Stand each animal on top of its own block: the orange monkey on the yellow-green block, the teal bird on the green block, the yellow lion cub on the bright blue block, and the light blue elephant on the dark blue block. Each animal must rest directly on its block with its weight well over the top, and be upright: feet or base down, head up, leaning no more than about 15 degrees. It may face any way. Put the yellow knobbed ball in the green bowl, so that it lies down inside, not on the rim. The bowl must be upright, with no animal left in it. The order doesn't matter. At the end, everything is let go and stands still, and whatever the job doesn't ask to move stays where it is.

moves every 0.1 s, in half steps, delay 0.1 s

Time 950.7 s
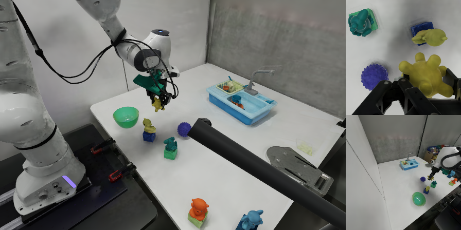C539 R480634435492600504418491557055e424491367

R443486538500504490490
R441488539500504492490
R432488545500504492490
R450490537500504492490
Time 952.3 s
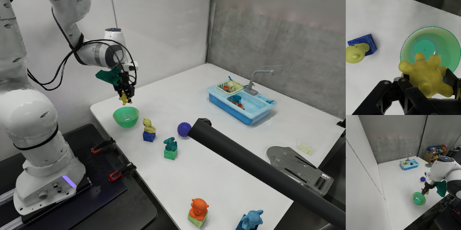C539 R435639454499600499418500557055e415492375

R465548554503504496490
R474560546
R492566539504504499490
R503568535504504499490e522542566
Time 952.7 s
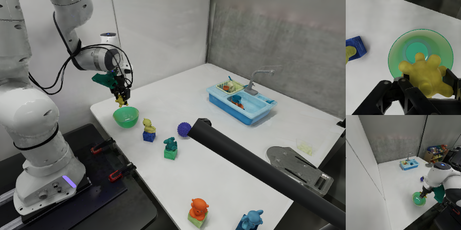C539 R430646457499600498417501556055e417495381

R506554532504504499490e516534554
R504548533
R500540533
R502536533
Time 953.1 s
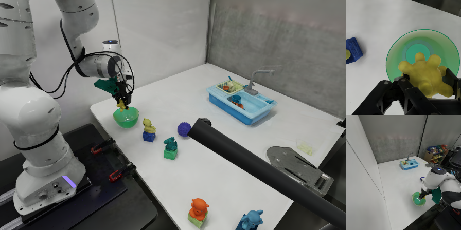C539 R430653457499600498418500557055e418498386

R502534531505504497490
R502532529505504497490
R502530529505504497490
R500530529
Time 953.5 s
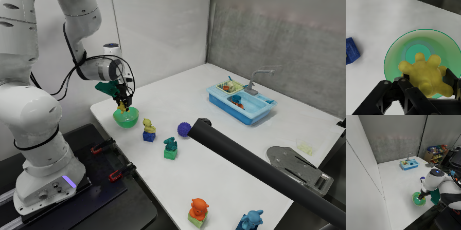C539 R430657457499600498418500557055e419500389

R502528529
R502524529
R502518529
R500514529
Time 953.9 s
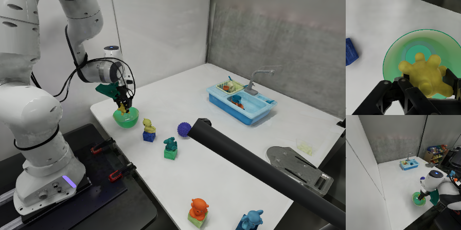C539 R430659457499600498418500557055e420501391

R501510527
R501508527
R500508522
R501508515
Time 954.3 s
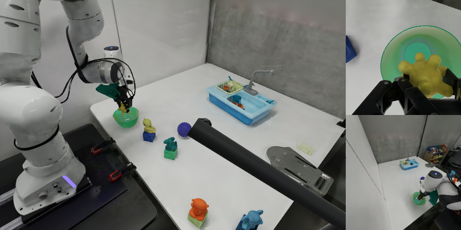C539 R430660460500600500418500558055e420503393

R500506508
hold
hold
hold
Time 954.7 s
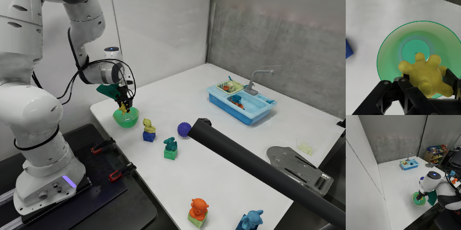C539 R430661461500600500419500558055e421504394

R500496498
R500496498
R500496498
R500496498
R500496498
R500496498
R500496498
R501524496
R501550496
R501574496
R496588497
R496578501
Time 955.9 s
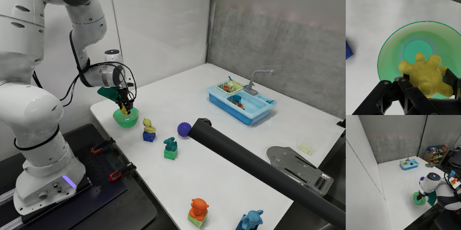C539 R431666460501600501418500558055e421507397

R499570506
R500558510
R502550511
R500544508
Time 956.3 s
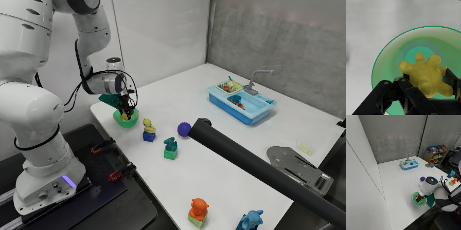C539 R431674460500600500418500558055e422512403

R501538506
R499536506
R499534506
R499534506
